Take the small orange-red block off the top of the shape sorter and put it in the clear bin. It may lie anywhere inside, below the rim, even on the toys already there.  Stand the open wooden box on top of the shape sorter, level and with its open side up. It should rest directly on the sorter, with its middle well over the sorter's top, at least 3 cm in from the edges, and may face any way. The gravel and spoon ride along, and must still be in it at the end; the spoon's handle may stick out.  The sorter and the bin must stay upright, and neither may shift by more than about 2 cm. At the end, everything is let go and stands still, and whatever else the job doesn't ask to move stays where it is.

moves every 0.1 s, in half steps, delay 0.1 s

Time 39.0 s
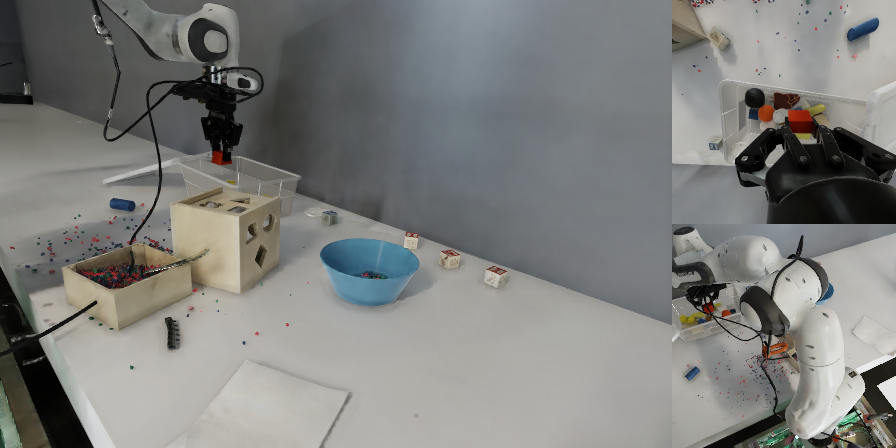C519 R428554518498600502421497561039e381457411

R499548560495502496490
R499560560495502496490
R503552551495500496490
R508552541496500493490
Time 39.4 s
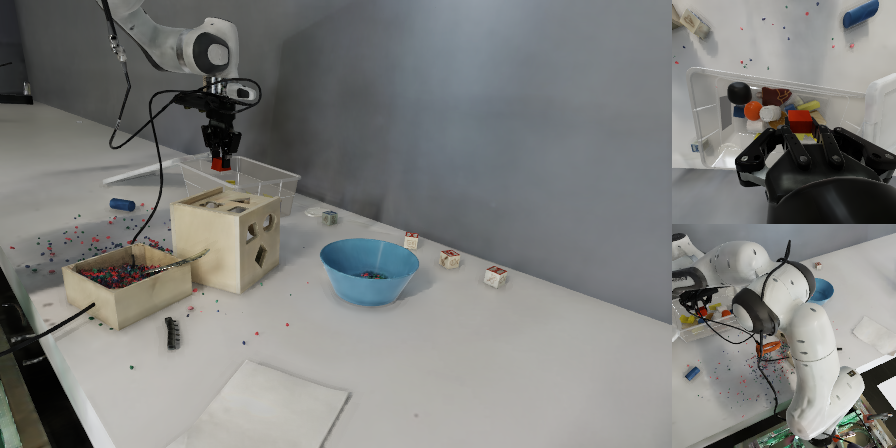C519 R426561526497600501421497561039e383462417

R511548531497500492490
R514542524500500493490
R514538522500500493490
R514530517500500493490
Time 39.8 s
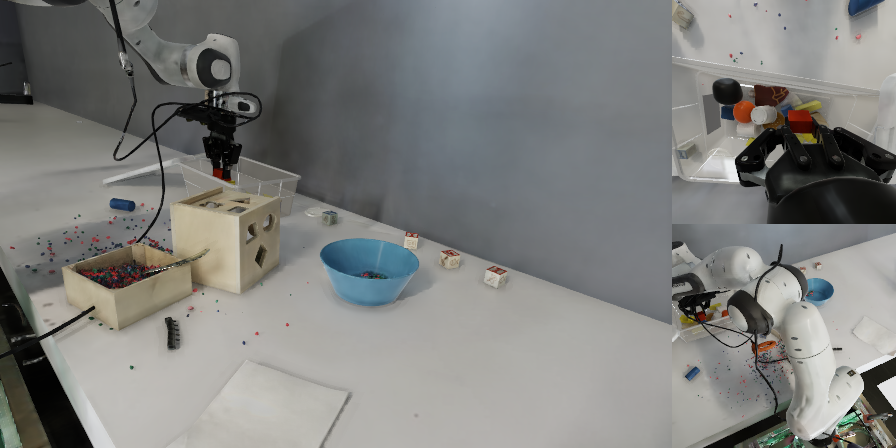C519 R425569529497600500421498561039e384466422

R513524516500500493490
R511520517500500493490
R511518517500500493490
R511520517500500493490
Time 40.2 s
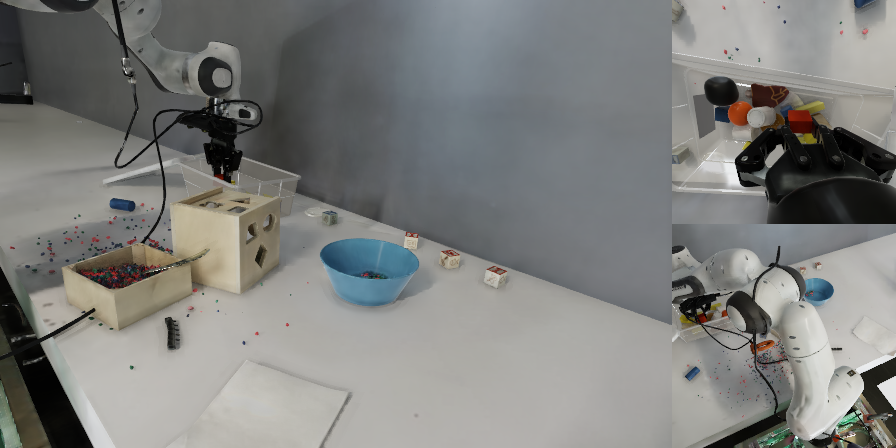C519 R425573529497600500421498561039e385468423

R511520517500500493490
R512516514500500493490
R512510514500500493490
R512504514500500493490
